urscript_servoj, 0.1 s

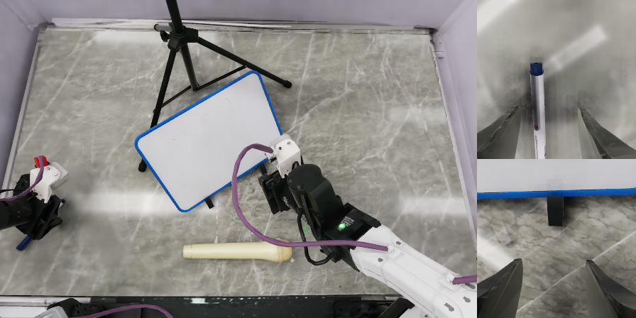R joints 38 87 38 7 4 5, 297 -84 51, 63 41 -66, 54 -84 -1, 50. L joints 36 87 46 -40 23 70, 231 430 23, 34 -25 -91, -59 -81 0, 47. Camera 141 8 738, 29 -1 -96, 0 -100 1
servoj([0.6654, 1.5248, 0.6556, 0.1273, 0.0654, 0.0835]) # right
rq_move(108) # right
servoj([0.6223, 1.5262, 0.7984, -0.6925, 0.3959, 1.2142]) # left
rq_move(115) # left

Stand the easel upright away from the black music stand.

rq_move(107) # right
servoj([0.6204, 1.5264, 0.7996, -0.7025, 0.3963, 1.2055]) # left
